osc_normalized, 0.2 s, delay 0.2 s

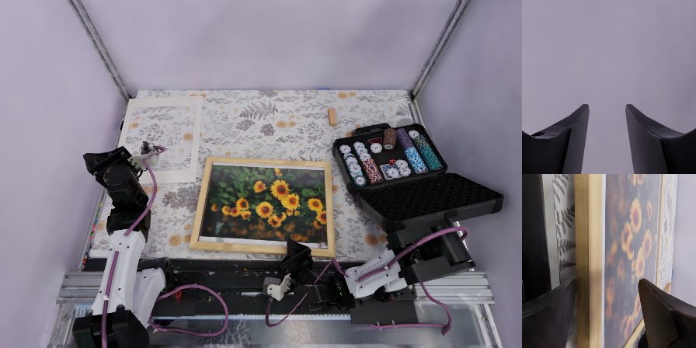R 92 -50 45, 68 63 -37, 49 -2 87, 61. L 267 461 272, 79 61 -6, 1 -12 -99, 36. Camera -176 8 954, 50 2 -86, 1 -100 -2

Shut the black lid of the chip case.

[-0.034, -0.027, 0.000, -0.001, 0.004, -0.001, -0.37, 0.000, 0.000, 0.000, 0.000, 0.000, 0.000, 0.17]
